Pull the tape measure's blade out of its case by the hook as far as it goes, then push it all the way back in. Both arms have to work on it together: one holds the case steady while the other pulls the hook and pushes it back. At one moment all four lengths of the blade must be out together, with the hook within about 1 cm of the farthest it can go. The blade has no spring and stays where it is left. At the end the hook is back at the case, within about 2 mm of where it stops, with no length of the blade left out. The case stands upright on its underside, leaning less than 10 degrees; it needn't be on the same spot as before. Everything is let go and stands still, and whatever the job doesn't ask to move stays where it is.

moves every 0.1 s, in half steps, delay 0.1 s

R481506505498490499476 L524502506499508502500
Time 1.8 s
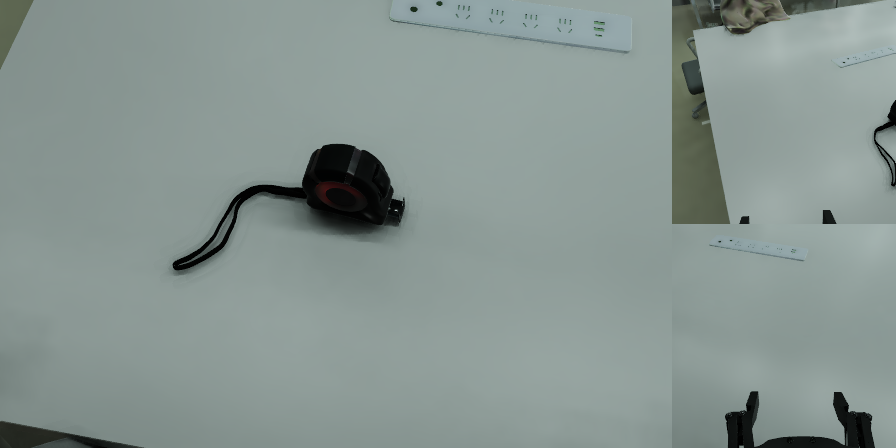C560 R590671327492559580600501509071e564663207 L407669363542558570585502447071e390647237

R464510512497482497475 L548506510497514503500
R453514517497476497484 L564506514497520503500
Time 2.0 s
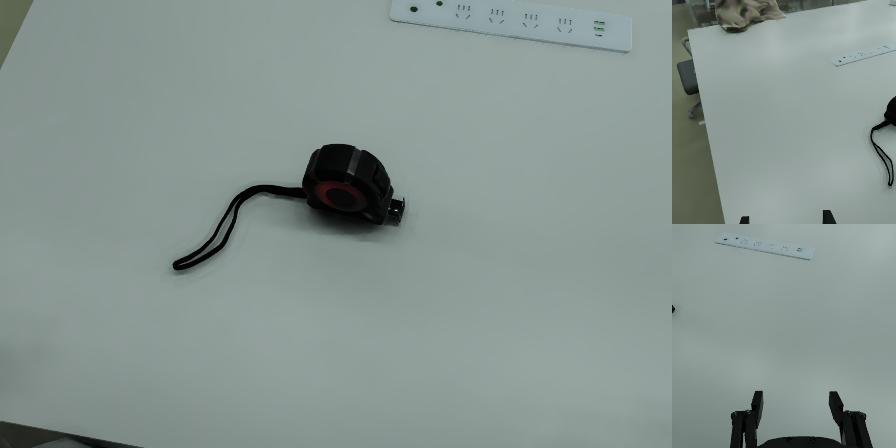C560 R588672327489559580599501513056e565663207 L410670364544558568583503445071e390647239

R447516518495472497500 L568508515497522505500
R452514515495474495500 L562506515499520504500
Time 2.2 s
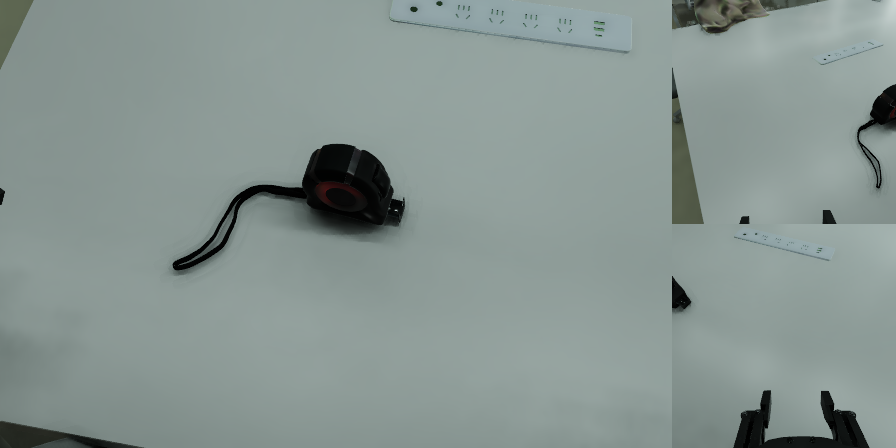C560 R583674329482561577597500523047e568662208 L417671365548560564579503439071e390646242

R453514517497476495500 L564504516497520505500
R449516518497474495500 L567506518497520505500
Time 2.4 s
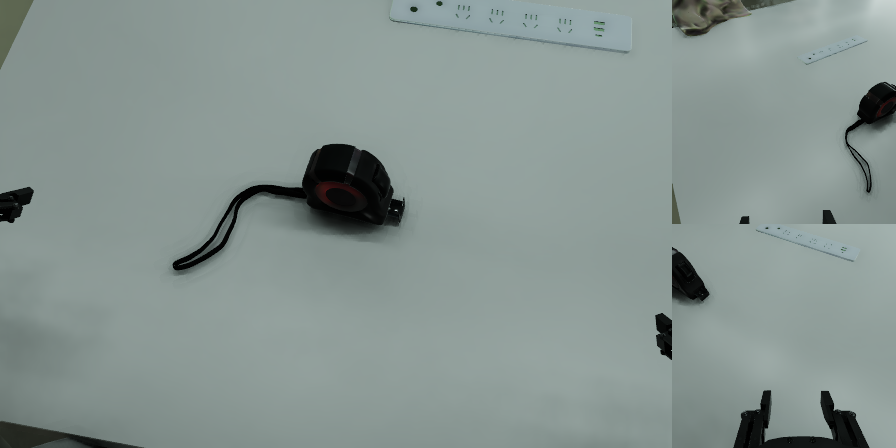C560 R579675330477562575596499529047e570661209 L422671366551560561575503434071e389645245

R453514517495476497500 L562504517497518505500
R455514516495476497500 L562506515497520503500
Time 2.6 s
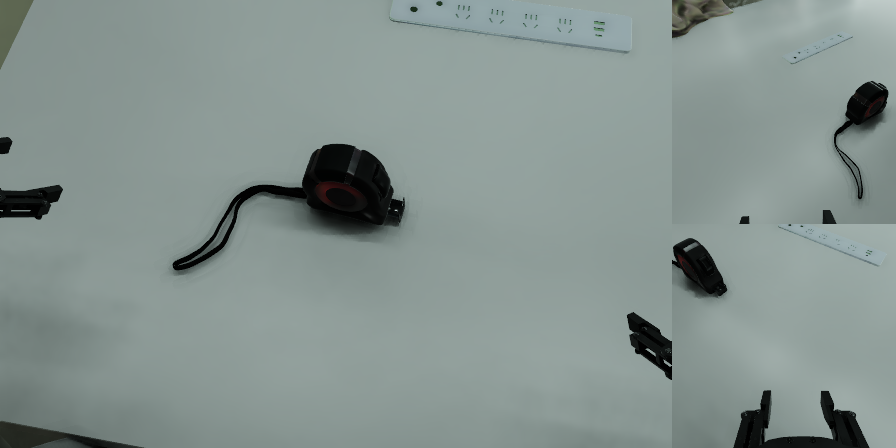C560 R572677332470564571592498540047e573660211 L430672368555563556569504428071e390644250

R451514517497474495500 L566504516497522503500
R455514516497476495500 L562504517497520505500
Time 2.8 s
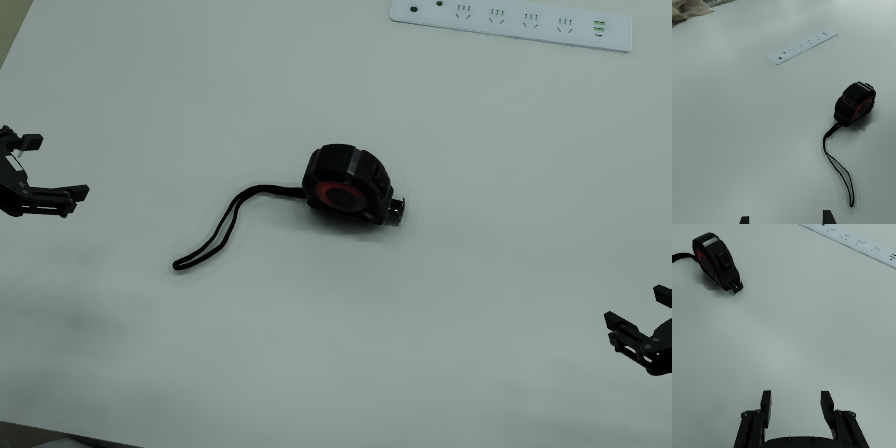C560 R567678334464565567588498548047e576659214 L437673369558564551564503423071e391643255

R455512516497476495500 L564504516499520504500
R451514519495474495500e537478538 L569504517499520504500
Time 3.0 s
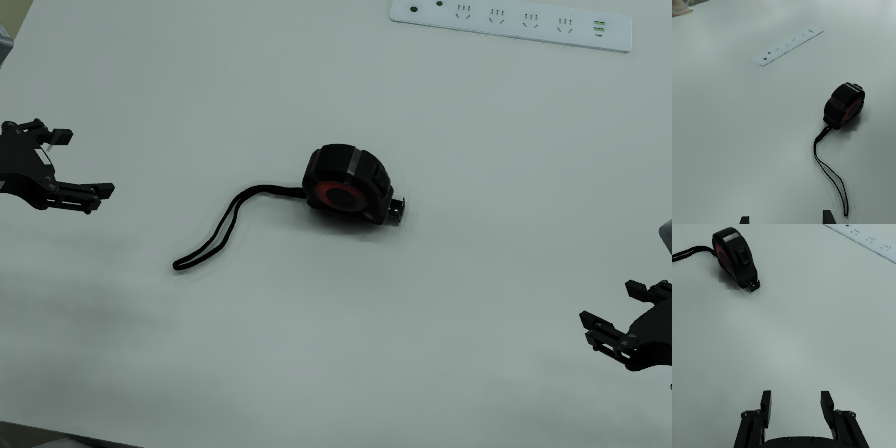C560 R562679335460567563583497556047e578658217 L443674370560566546558504418071e392642260

R453512518495474497500e537476538 L564504516497518503500
R457514517497474495500 L566502516497520503500
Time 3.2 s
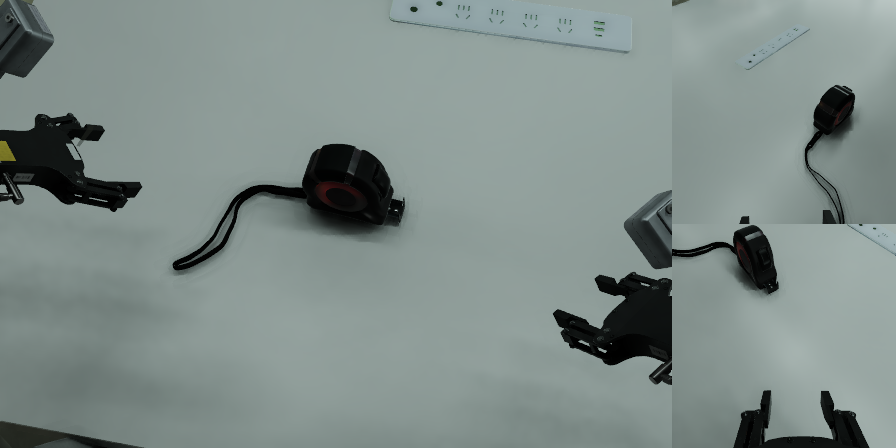C560 R556681337455568558577498564047e581656221 L449675372562567541552504415071e394642265

R451514517497474495500 L571506517497522503500
R455512516497476495500 L566504516499520502500e522478552
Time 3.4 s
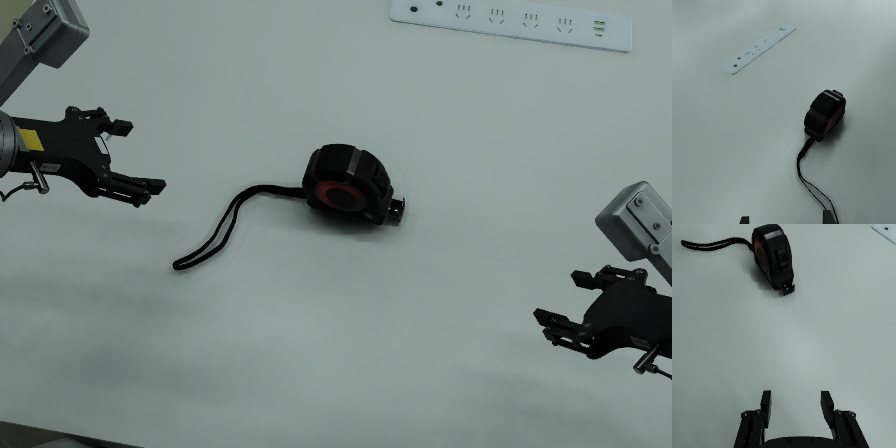C560 R551683338450570552571497571047e583654225 L456675373564568535545503411071e397641270

R455512518497476495500e521474548 L564502516499518502500e522472554
R449514519497474495500e522468554 L564506516498520507500
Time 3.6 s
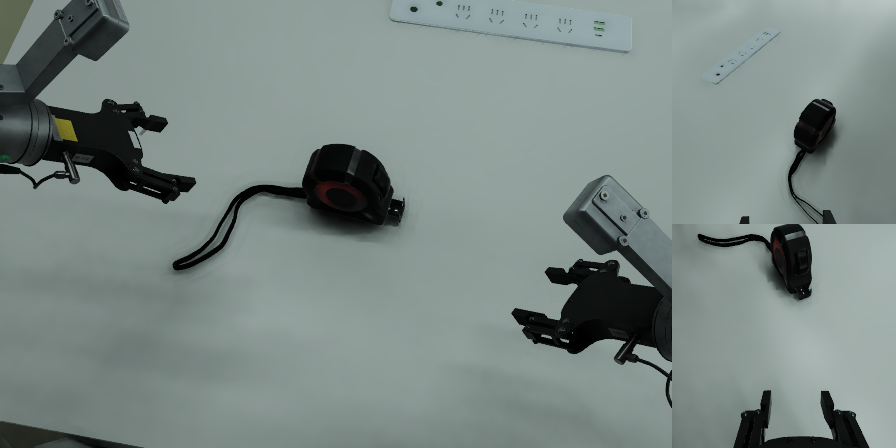C560 R546684339447571546564498577047e584653230 L463676375566569530539503408071e400639276

R457512517497476495500 L564504516497520505500
R455510518497476497500 L567502518497520503500
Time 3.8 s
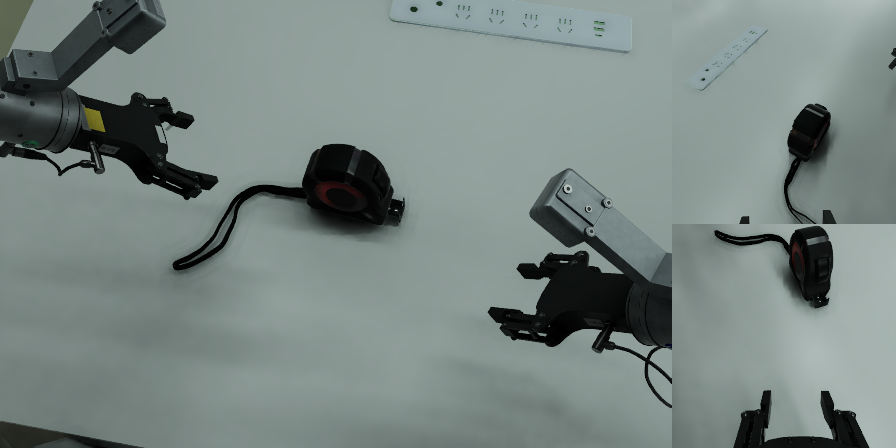C560 R541686341444572540557498582047e586650235 L469677376566571525532503405071e403636281

R453512518497476497500 L565504518497518503500
R455510518497478497500e503468557 L564502514497518503500e544466550
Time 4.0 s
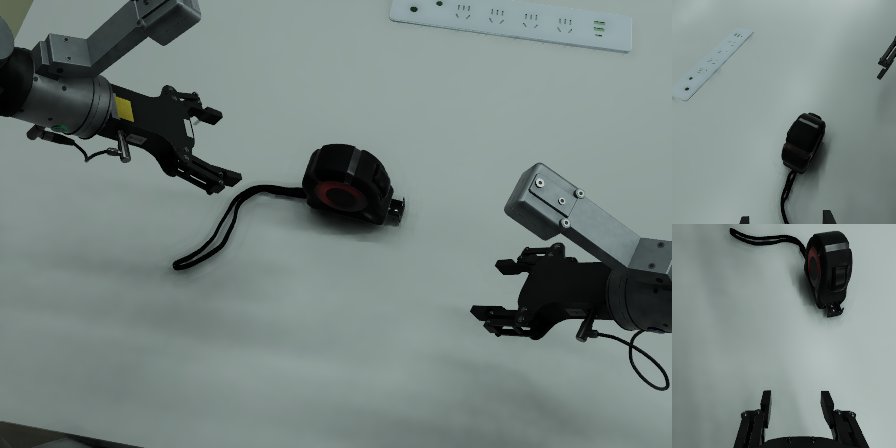C560 R537687342442574534549498587047e586648240 L475678378567572519525502403071e408634286

R472504513497486497500e512468538 L539500508499512502500e521470532
R487506512498488494500 L525502510501508504500
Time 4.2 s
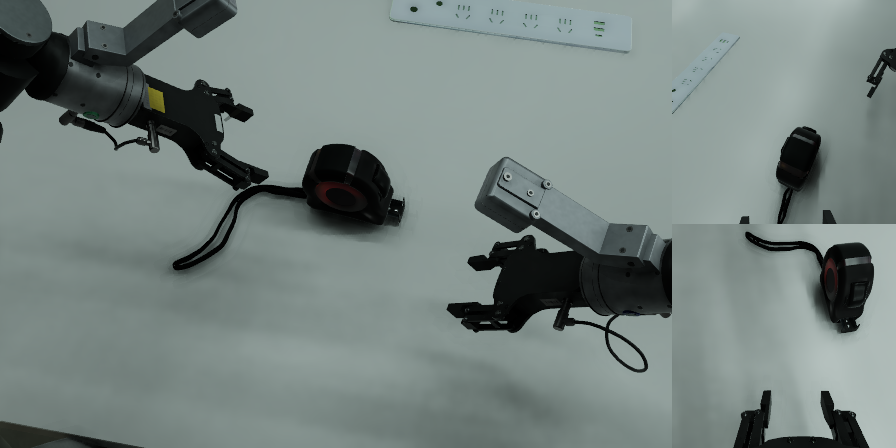C560 R532688343440574529543499590047e585646245 L481678378568572514519501402071e412631290

R482506511499488498500 L527504509499508502500
R477506508498490499500 L533502506499510502500
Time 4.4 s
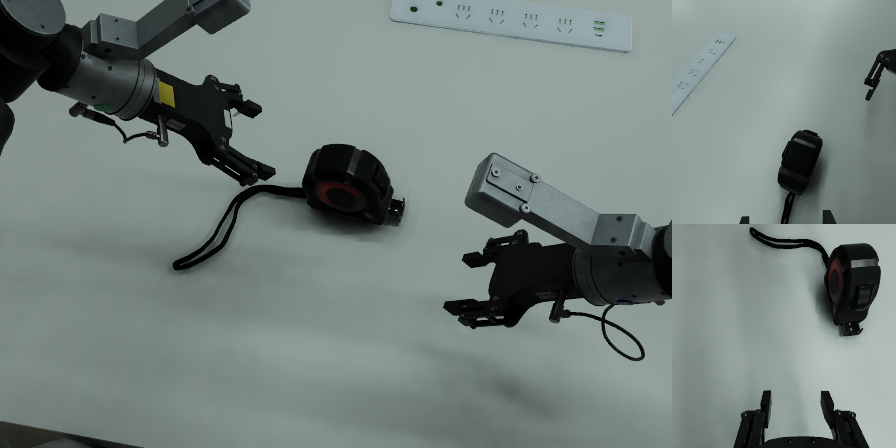C560 R531689344440575526539499592047e586644248 L484678379567573512517501401071e415629293

R481504507498492499500e505476526 L526500506499508502500
R483502506499492498500e510474524 L520502505e515476519
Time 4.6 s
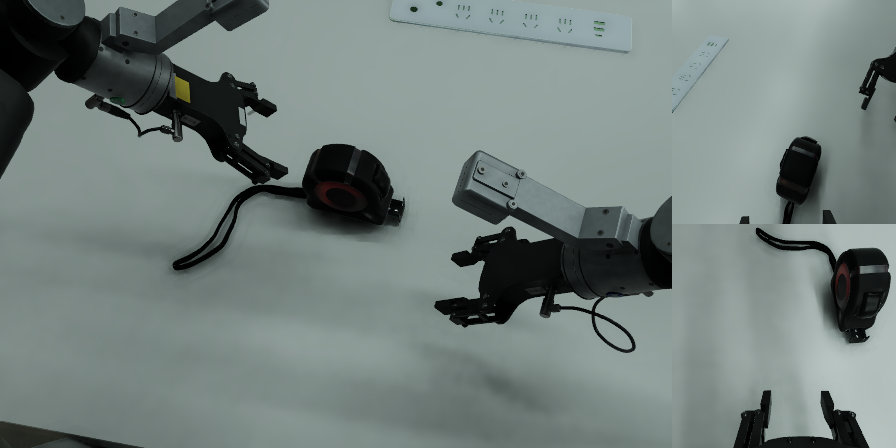C560 R528689345439575523536500593047e585643251 L487678380567574510513501401071e418628295

R496504507499494496500 L518502504500504500500e508476516
R493502506499494498500 L509504504501506504500
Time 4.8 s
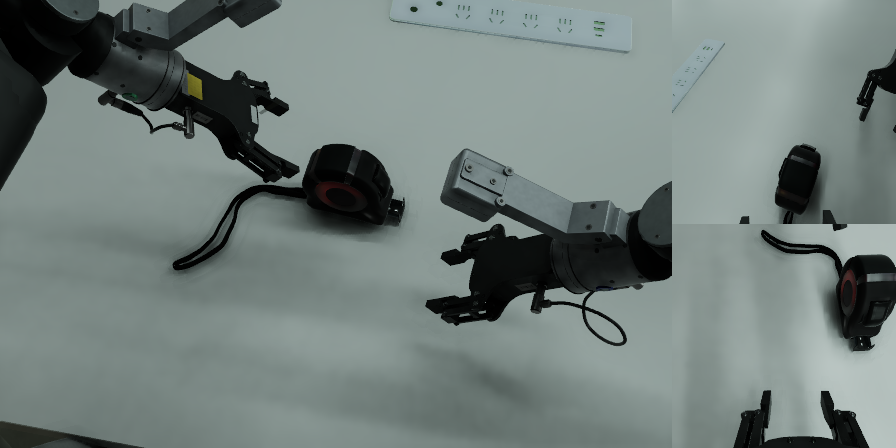C560 R527690345439576522533500594047e585640253 L489678380568573508512500401071e419626297

R489502505 L509502504
R490504503500496500500e506482515 L515500502498504501500
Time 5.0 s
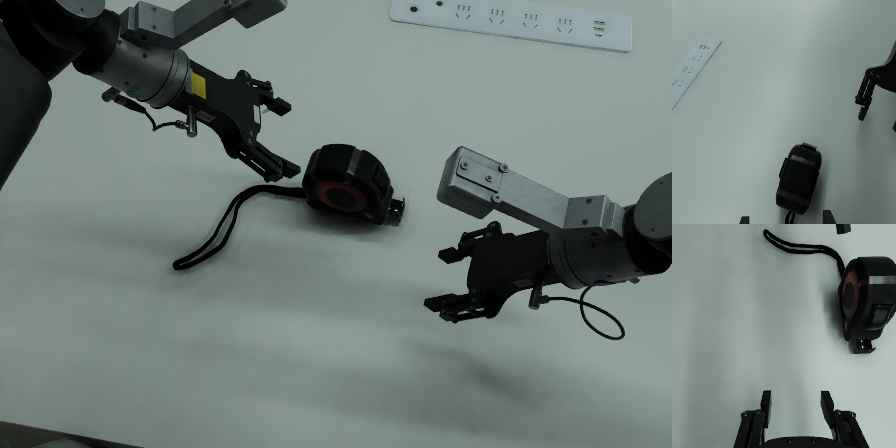C560 R526690346439576520531500595047e585639254 L490679381567574507510501401071e420624298

R490504503500494500500e508478516 L513502503
R503504503 L507500504
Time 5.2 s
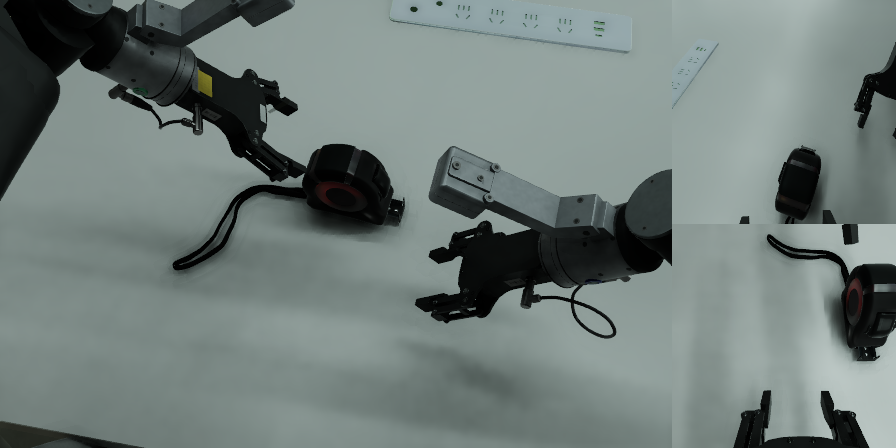C560 R524690346438576519530500596047e585638255 L491679381567574506509500400071e422624299

R503500503
hold
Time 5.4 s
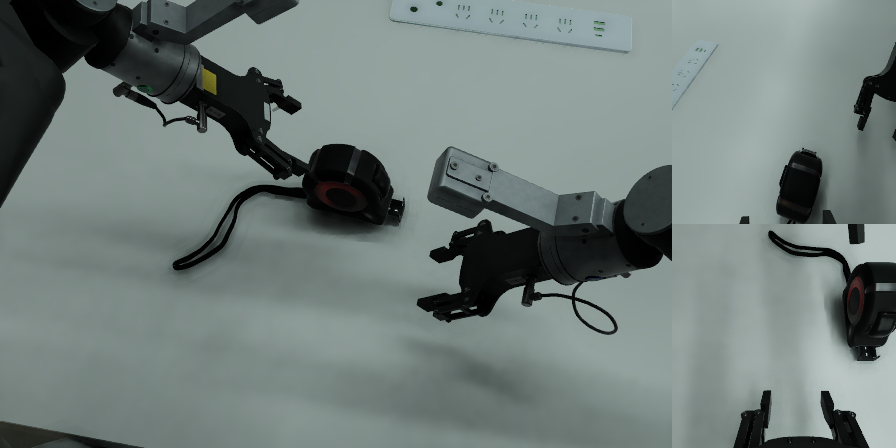C560 R524690346438576518528500596047e586637256 L492679381567574506509500400071e423623299

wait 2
L515512494
L529526490
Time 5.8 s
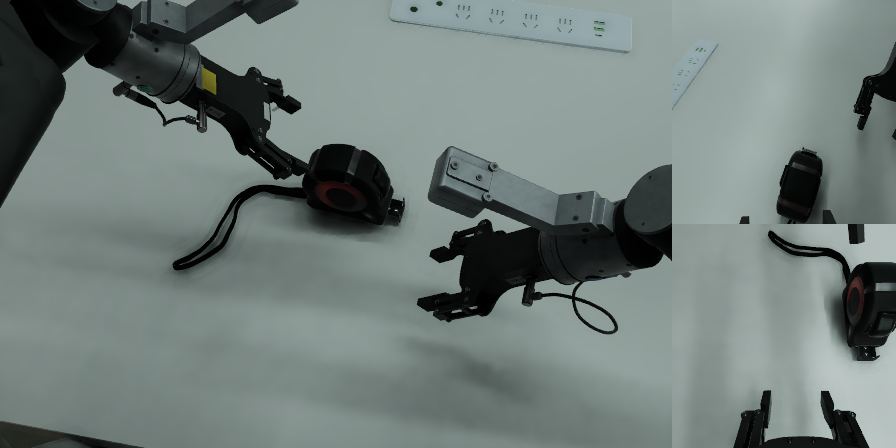C560 R524690346438576518528500596047e586637256 L492679381567574506509500400071e424623299

L540542486
L542552485
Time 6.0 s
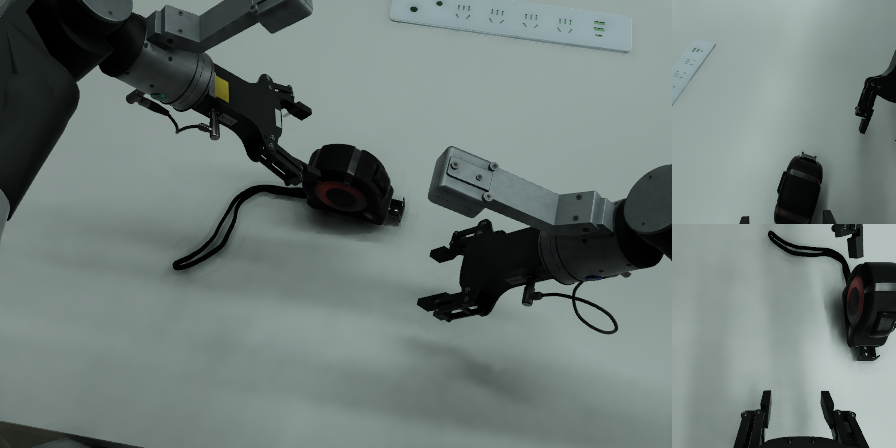C560 R524690346438576518528500596047e586637256 L494681381567574506509500400071e425624299

L537548484
L533542485
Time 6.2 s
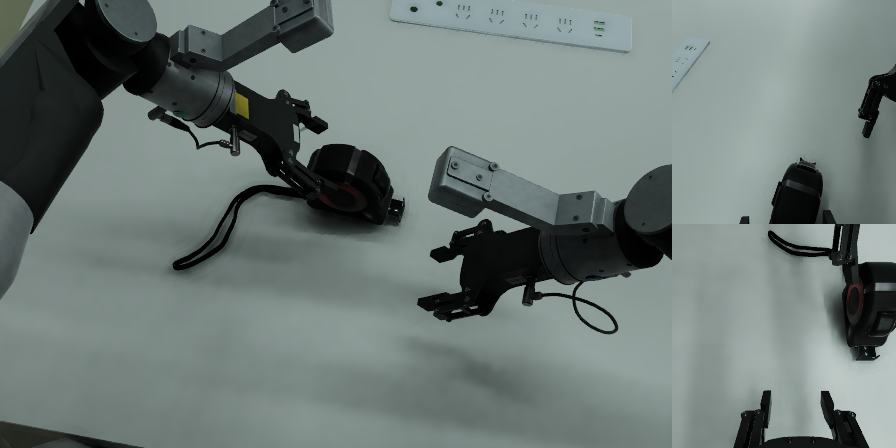C560 R524690346438576519529500596047e586637256 L499686380567574506509500400071e427626299

L523528492
L517522494e511496503
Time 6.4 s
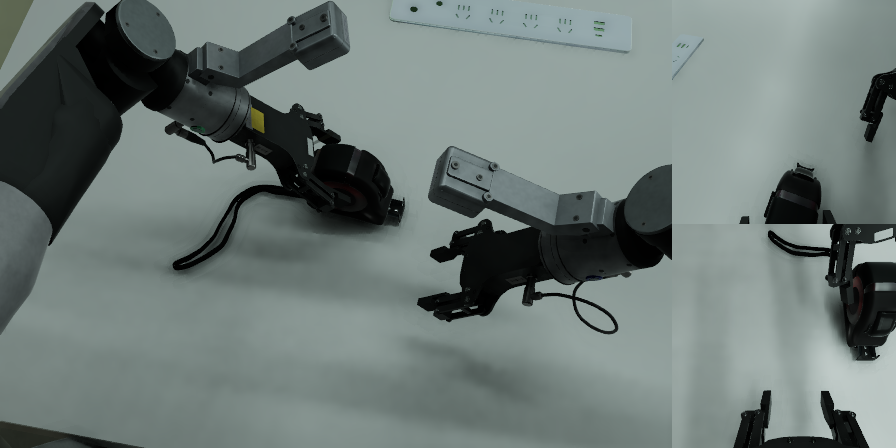C560 R524690346438576519529500596047e586637256 L503690378567574506509500400071e430627298

L508512498501502502491
L499508498501502504491
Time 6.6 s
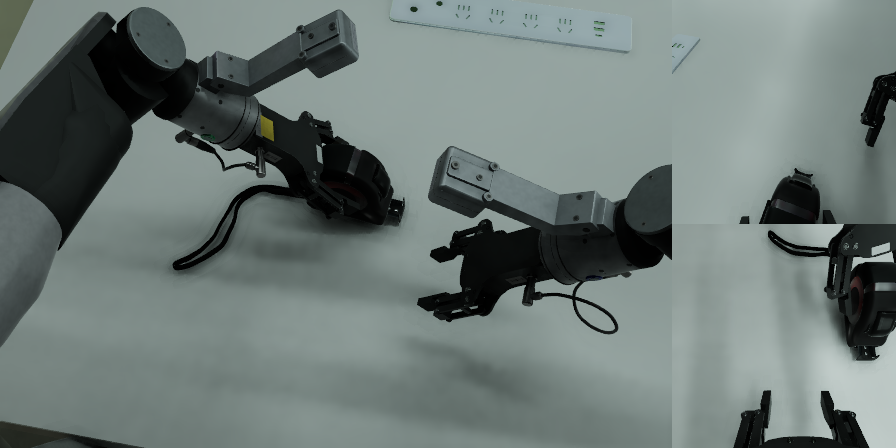C560 R524690346438576519529500596047e586637256 L504692377567574506509500400069e431627298

L500500500500500500485
L500500500500500500490
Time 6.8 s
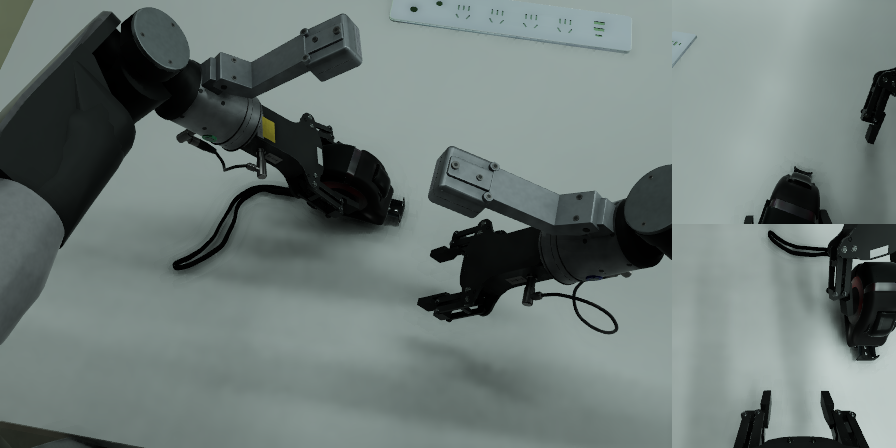C560 R524690346438576519529500596047e586637256 L504692377567574505508500400061e431627299

L498502501500500500485
L498502501500498500489
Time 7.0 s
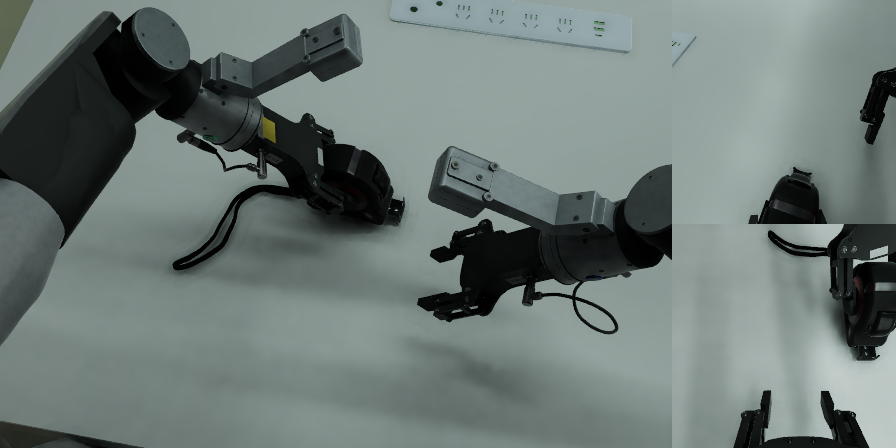C560 R524690346438576519529500596047e586637256 L504692377567574505508500400053e431627299

L500502500500498500476
L499502498500500500480
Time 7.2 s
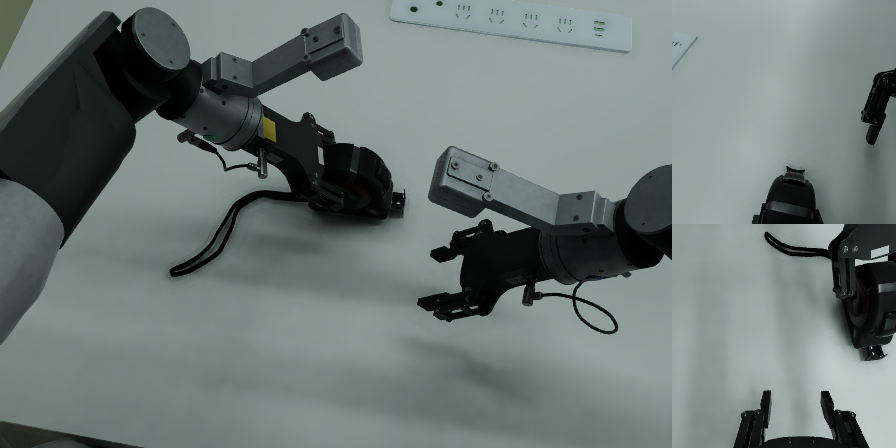C560 R524690346438576519529500596047e586637256 L505692377567574506508500400048e431627299

L493492479500510500485
L489484457500520500485
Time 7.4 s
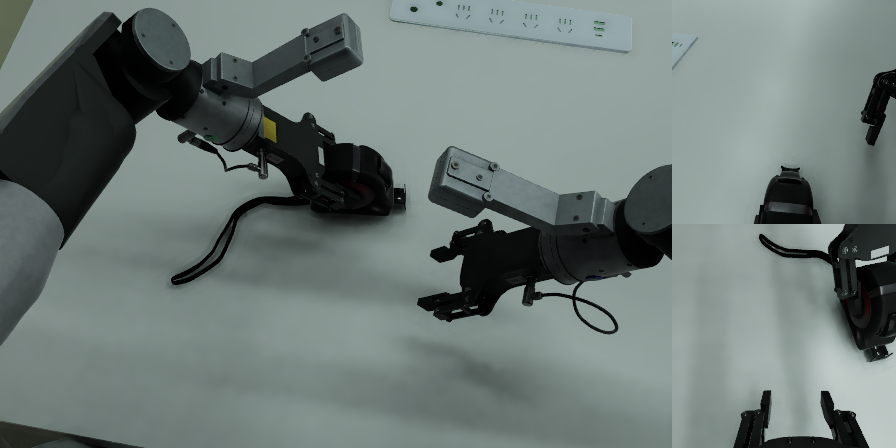C560 R524690346438576519529500596047e586637256 L505692377567574506508501400044e431627299

L488482445500526500485
L492482446501528498490e462490497
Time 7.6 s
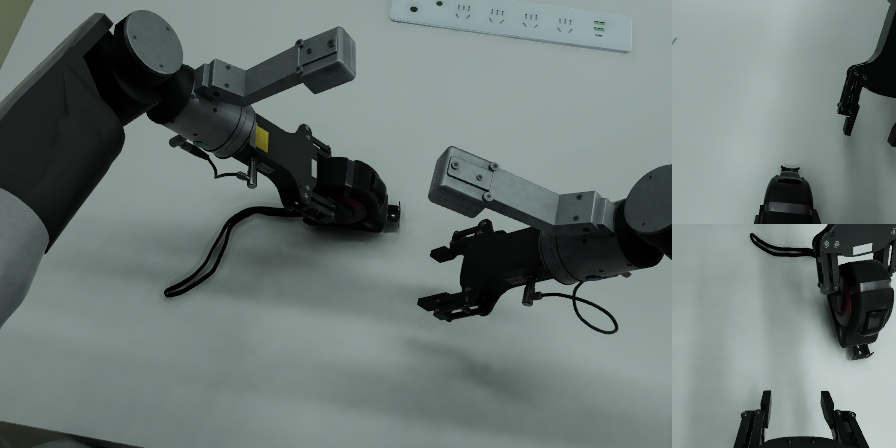C560 R524690346438576519529500596047e586637256 L503691371566575499499499400044e427627298

L492488453501524498490e467486500
L491492475502514501490
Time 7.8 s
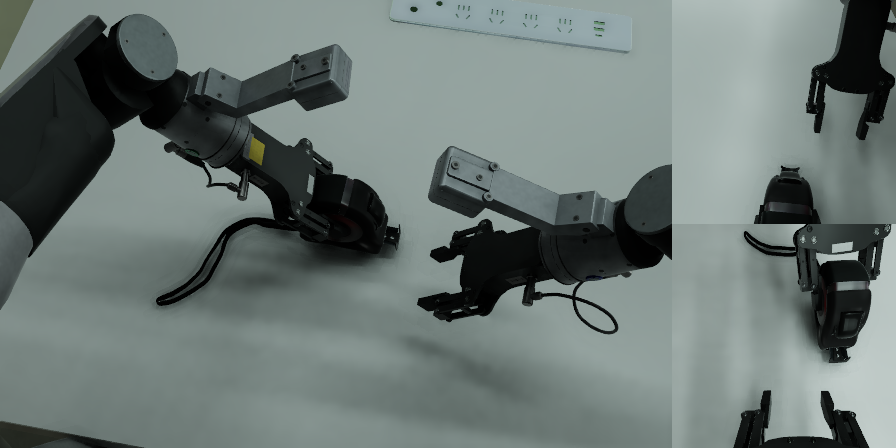C560 R524690346438576519529500596047e586637256 L502691366567574493491499400044e425627297

L497490480502510499490
L500490477501512498490
